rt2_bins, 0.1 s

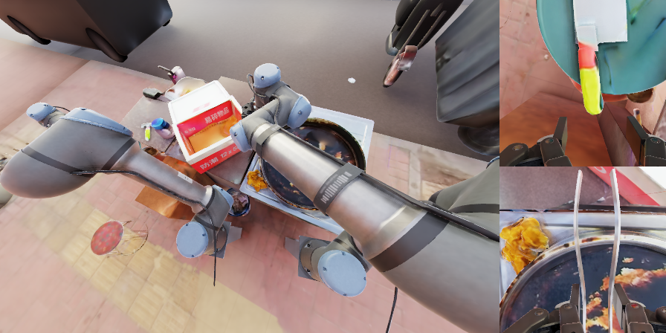R 474 44 201, 0 0 -100, 98 -20 0, 33. L 351 937 128, 2 11 -99, 100 6 3, 56. Camera 82 2 767, 38 15 -91, 17 -98 -9

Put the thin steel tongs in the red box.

0 136 149 128 128 128 155 255 127 141 116 124 128 132 93
